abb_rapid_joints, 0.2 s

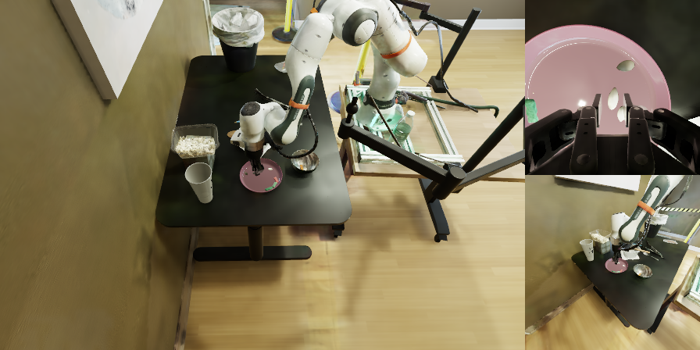R joints 24 44 4 -110 -2 152 1, 530 293 20, -5 2 -100, 45 -89 -4, 29. Camera 464 1075 1037, 3 -60 -80, -100 -5 0
MoveAbsJ [24.3,44.0,3.7,-109.6,-1.7,152.2,0.8], vmax, fine, tool0;
g_MoveTo 28.7;

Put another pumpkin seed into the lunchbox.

MoveAbsJ [24.5,44.9,3.6,-108.9,-1.9,153.0,0.9], vmax, fine, tool0;
g_MoveTo 29.4;
